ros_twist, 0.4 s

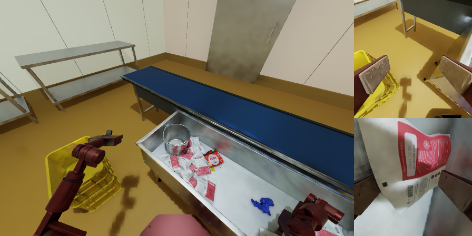R 131 -550 43, -50 34 -80, -66 45 61, 74. L 600 409 321, 76 1 -64, 1 -100 -1, 74. Base. Camera 129 0 932, 73 0 -68, 1 -100 0

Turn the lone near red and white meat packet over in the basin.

right_twist: {linear: {x: -0.023, y: -0.008, z: 0.020}, angular: {x: 0.12, y: 0.16, z: -0.23}}
right_gripper: {position: 0.074}
left_twist: {linear: {x: 0.000, y: 0.000, z: 0.000}, angular: {x: 0.00, y: 0.00, z: 0.00}}
left_gripper: {position: 0.074}
cmd_vel: {linear: {x: 0.000, y: 0.000}, angular: {z: 0.002}}
